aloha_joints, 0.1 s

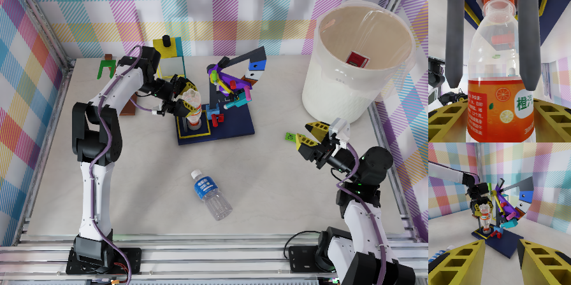R joints -17 50 15 40 -64 5, 269 -233 243, 69 72 3, 72 -69 -1, 37. L joints -13 133 117 -61 59 -103, 445 58 143, -9 -86 -50, 99 -10 0, 53. Camera -166 -6 948, 50 1 -87, -1 -100 -1
[-0.224, 2.328, 2.042, -1.073, 1.037, -1.805, 0.57, -0.305, 0.871, 0.255, 0.705, -1.120, 0.092, 0.39]

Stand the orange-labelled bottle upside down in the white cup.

[-0.221, 2.325, 2.039, -1.073, 1.048, -1.806, 0.50, -0.305, 0.871, 0.255, 0.705, -1.120, 0.092, 0.40]
